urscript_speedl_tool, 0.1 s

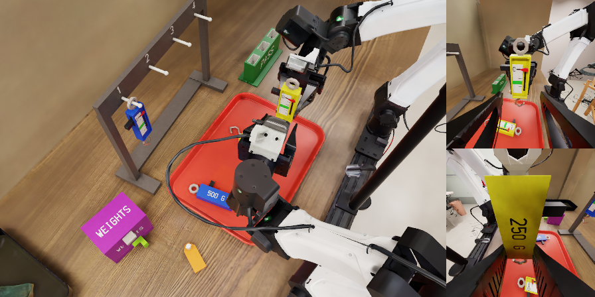R 138 564 431, -43 27 -86, -89 1 45, 36. L 113 535 373, 43 -3 90, 90 -5 -43, 57. Camera 794, 0 86 51, 100 0 0

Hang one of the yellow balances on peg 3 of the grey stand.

speedl(in_tool([0.002, -0.001, 0.004, 0.00, 0.00, 0.00]), a=5) # right
rq_move(186) # right
speedl(in_tool([0.000, 0.000, 0.000, 0.00, 0.00, 0.00]), a=5) # left
rq_move(98) # left
